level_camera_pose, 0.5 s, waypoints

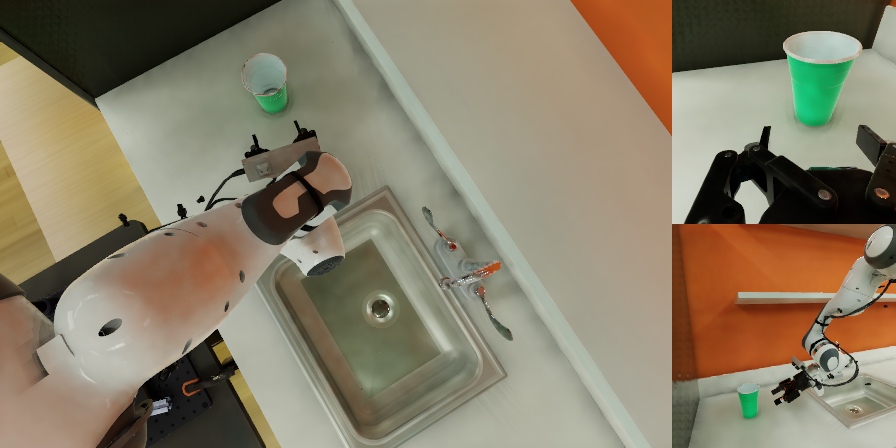R -129 786 315, -33 40 85, 94 2 35, 87. Camera 965, 0 99 14, 100 0 0
R468697329467540585594502535087

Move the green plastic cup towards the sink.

R463701355469539587594500533088
